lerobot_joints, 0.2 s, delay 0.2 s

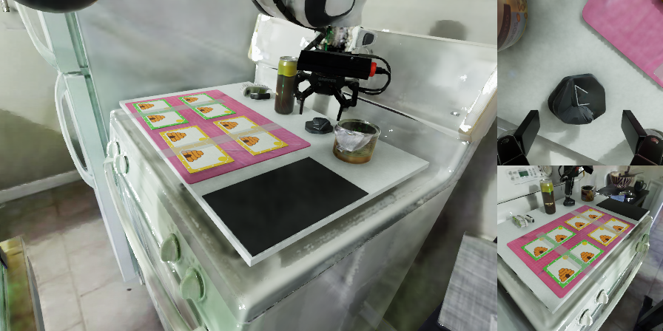R joints -1 42 2 -64 4 114 -35, 786 26 90, 12 10 -99, -55 83 2, 87. Camera 242 -375 348, 53 66 -54, 79 -61 4
{"j1.pos": -0.7, "j2.pos": 42.3, "j3.pos": 1.6, "j4.pos": -63.6, "j5.pos": 4.1, "j6.pos": 113.7, "j7.pos": -34.9, "grip.pos": 99}

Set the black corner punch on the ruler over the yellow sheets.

{"j1.pos": -0.5, "j2.pos": 42.5, "j3.pos": 1.6, "j4.pos": -66.9, "j5.pos": 4.0, "j6.pos": 117.8, "j7.pos": -34.9, "grip.pos": 100}
